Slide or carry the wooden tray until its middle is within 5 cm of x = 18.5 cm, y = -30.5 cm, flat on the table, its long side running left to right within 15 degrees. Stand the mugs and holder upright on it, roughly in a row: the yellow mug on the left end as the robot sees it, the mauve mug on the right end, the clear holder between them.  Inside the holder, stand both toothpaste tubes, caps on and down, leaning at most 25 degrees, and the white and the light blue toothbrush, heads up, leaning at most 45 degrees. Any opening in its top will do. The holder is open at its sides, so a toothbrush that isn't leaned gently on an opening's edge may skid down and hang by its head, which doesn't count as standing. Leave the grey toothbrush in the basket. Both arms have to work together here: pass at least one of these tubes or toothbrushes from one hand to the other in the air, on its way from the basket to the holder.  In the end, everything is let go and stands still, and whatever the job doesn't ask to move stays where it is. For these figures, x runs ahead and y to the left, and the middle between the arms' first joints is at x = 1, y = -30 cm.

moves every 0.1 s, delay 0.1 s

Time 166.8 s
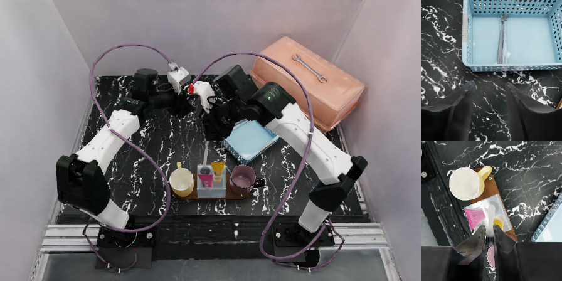C560 R492663341435574516538514592010 L478679388574544550559494419036

R503504496501512492490 L472524525489490519500
R503503501501509494490 L475520522492491517500
R502505502500507495490 L477517519494492515500
R501505501500505496490 L479514518496493513500
R499504501501503497490 L481511518497494511500
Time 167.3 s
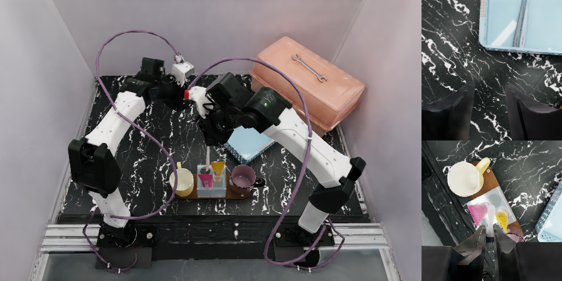C560 R493663338441578522546511588010 L474684394561563548566493425036

R499504501501503497490 L483510518498495510500
R499503500501502497490 L484509519498495510500
R499502501 L483510519498495510500
L485508517500495508500
L486508513501496506500
